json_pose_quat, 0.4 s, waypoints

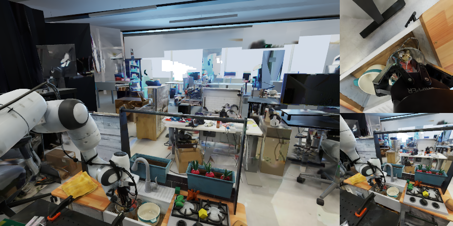R 581 48 70, 0 0 -100, 49 87 0, 50. Camera -38 -477 840, 90 36 -26, 37 -93 0
{"arm": {"position": [0.581, 0.048, 0.070], "rotation": [0.001, -0.254, -0.967, 0.001], "gripper": 0.050}}

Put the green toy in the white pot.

{"arm": {"position": [0.582, 0.043, 0.101], "rotation": [0.001, -0.252, -0.968, 0.002], "gripper": 0.051}}
